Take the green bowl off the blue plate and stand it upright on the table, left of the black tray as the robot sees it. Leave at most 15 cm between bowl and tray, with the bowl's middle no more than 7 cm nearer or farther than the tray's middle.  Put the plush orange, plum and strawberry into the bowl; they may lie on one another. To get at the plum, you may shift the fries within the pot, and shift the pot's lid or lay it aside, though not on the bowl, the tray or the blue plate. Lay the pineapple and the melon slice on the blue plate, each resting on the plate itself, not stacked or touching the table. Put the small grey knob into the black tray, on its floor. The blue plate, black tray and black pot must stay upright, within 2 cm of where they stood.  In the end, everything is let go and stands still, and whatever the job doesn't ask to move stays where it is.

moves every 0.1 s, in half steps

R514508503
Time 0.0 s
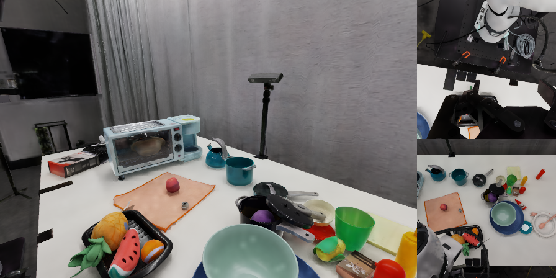C517 R404505323464593488427480566089e329446269

R526516506499500497500
R566538515499502493500
R599558520496502489500
R632578526493504483500
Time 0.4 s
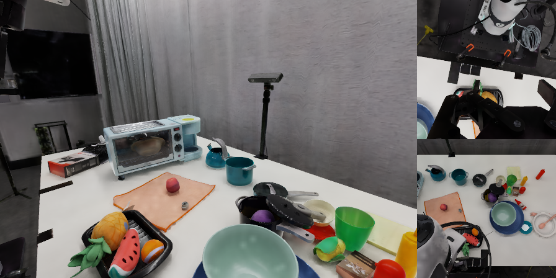C517 R412510326469594489427484566089e333444272

R653590529492506480500
R664596530489506477500
R667596532488508474500
R669592533487508471500
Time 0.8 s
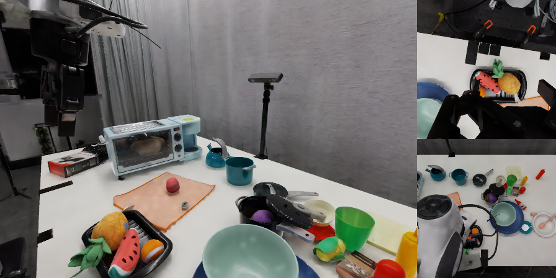C517 R435525331481597487427495569089e345441282

R671588534487510471500
R673584535487512469500
R674584536487512469500
R676586536487512469500
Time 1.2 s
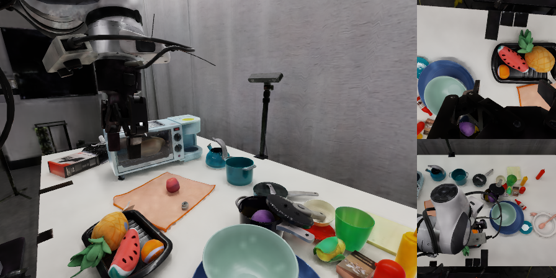C517 R459539337497598483431510572089e360440293

R676588536488512470500
R674598533488512470500
R669606528489512472500
R648616516490510475500
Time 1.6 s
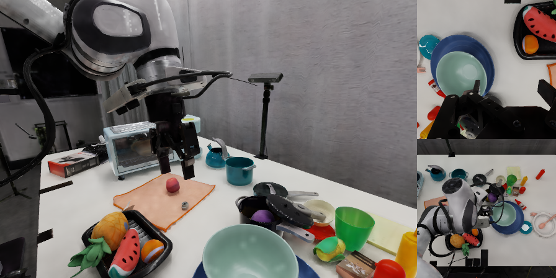C517 R481554342511597479437523574089e376444304

R630620504489510477500
R595598494491508482500
R567574491494506486500
R543536495496504489500
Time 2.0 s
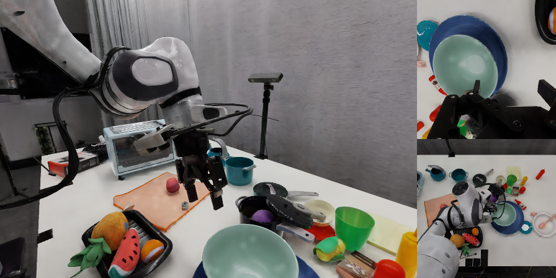C517 R493571341517595475441530575089e388450312

R529508496497502492500
R520492496498502495500
R517488497
R515490496
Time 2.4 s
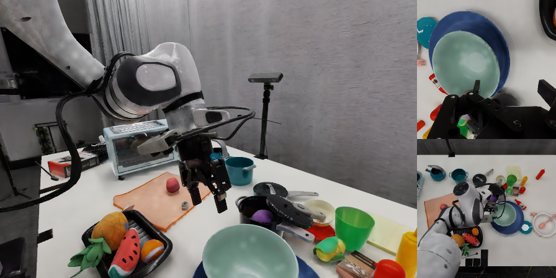C517 R495571341518595475441531575089e389451313

R512492495
R509496496
R506498496
hold
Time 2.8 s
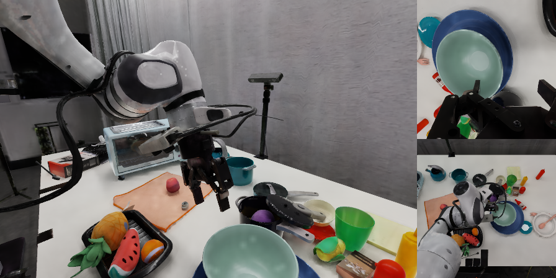C517 R496570341520595474442532575089e389451313

hold
hold
hold
R512514499500500500460
R525526499501498498460
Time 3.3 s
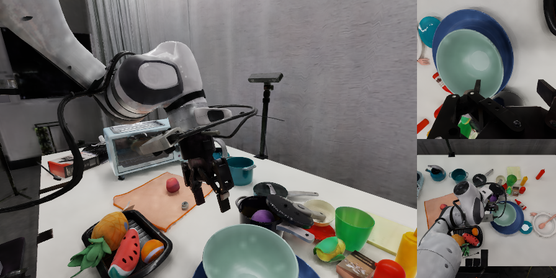C517 R497571341520595474443533575082e390452313

R534552490501498498460
R538574481500498496464
R532576480501500498473
R521568484501500498483
